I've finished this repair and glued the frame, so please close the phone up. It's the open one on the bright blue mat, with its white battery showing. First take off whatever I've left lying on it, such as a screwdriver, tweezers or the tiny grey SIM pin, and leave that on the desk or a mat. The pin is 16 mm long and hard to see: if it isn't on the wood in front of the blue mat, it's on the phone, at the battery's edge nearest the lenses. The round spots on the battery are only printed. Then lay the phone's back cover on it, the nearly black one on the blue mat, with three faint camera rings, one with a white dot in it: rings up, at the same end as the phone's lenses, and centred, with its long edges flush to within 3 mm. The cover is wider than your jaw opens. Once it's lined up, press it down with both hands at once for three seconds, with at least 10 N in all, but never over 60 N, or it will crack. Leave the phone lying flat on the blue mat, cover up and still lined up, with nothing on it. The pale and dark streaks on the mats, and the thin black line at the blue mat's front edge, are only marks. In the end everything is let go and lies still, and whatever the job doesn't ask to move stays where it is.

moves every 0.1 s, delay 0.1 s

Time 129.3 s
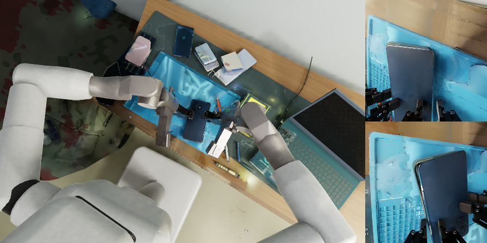C579 R527720296462591518418457538018e579630215 L510721298542591492412542520021e401646306

R506507497 L494506500
R506507497 L494506500
R506507497 L494506500
R506507497 L494506500
R506507497 L494506500
R506507497 L494506501
R506507497 L494506500
R506507497 L494505500
R506507497 L494505500
R506507497 L494506501
R506507497 L495506501
R506507497 L495505500
R506507497 L499501500
R506507497 L503497500
R506507497 L504496501
R503503499 L500496503
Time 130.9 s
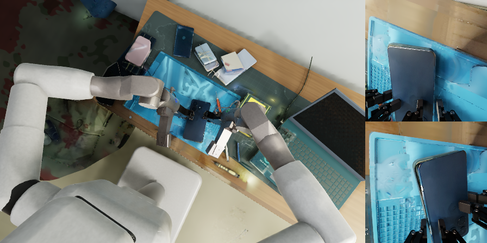C579 R527720296462590518418457538018e579630215 L511720297541591491411542519021e402646306

R501499501 L496497504
R499496503 L496497504
R499496503 L497498502
R502497500500494499500 L498498502500501501500
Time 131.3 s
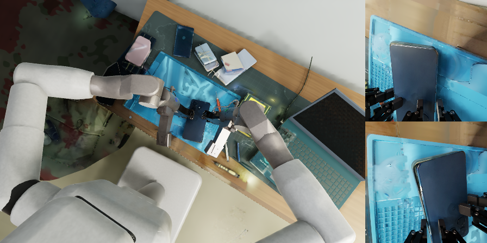C579 R526720296463591517418459539018e578630216 L511720297541591491411541519021e402646306

R504497497500489499500 L498498502500502501500
R505498498501488500500 L499499504501502501500
R504498498501488500500 L499500504501502501500
R501500500501494500500 L501500502
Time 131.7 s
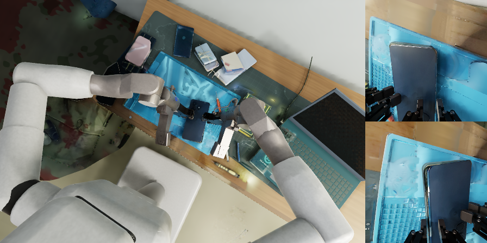C579 R527720294461591510412459525018e578630217 L510719298540591490411541521021e403645306

R498499503 L503501501
R497499503 L504500500
R496498503 L503499500
R496497503e497492505 L503498500
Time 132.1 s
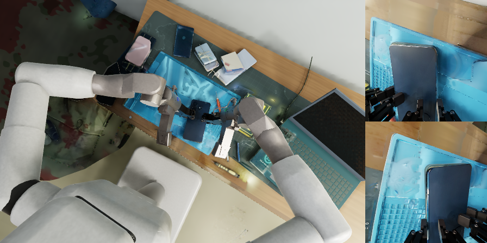C579 R526720294460591510411459523018e577630218 L512719298539591490411541522021e404645307

R494496503e497490505 L504498499
R493496502 L504497499
R492495502 L504496498
R492495502 L505496498
